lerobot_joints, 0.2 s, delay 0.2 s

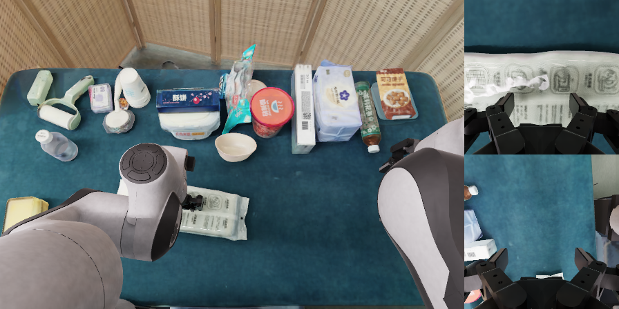R joints -1 -41 -1 -155 1 114 45, 326 -259 310, -1 2 -100, -100 4 1, 85. L joints 16 -13 -43 -171 -26 161 -46, 301 148 84, 2 -1 -100, -1 -100 1, 70. Camera 156 10 852, 36 2 -93, 13 -99 2
{"right_j1.pos": -1.1, "right_j2.pos": -41.1, "right_j3.pos": -0.9, "right_j4.pos": -154.8, "right_j5.pos": 0.5, "right_j6.pos": 113.5, "right_j7.pos": 45.3, "right_grip.pos": 100, "left_j1.pos": 16.2, "left_j2.pos": -12.5, "left_j3.pos": -43.1, "left_j4.pos": -170.7, "left_j5.pos": -26.5, "left_j6.pos": 160.8, "left_j7.pos": -45.6, "left_grip.pos": 82}

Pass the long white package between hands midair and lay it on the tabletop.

{"right_j1.pos": -1.1, "right_j2.pos": -41.1, "right_j3.pos": -0.9, "right_j4.pos": -154.8, "right_j5.pos": 0.5, "right_j6.pos": 113.5, "right_j7.pos": 45.3, "right_grip.pos": 100, "left_j1.pos": 22.4, "left_j2.pos": -5.1, "left_j3.pos": -46.8, "left_j4.pos": -170.6, "left_j5.pos": -17.1, "left_j6.pos": 166.8, "left_j7.pos": -52.4, "left_grip.pos": 82}
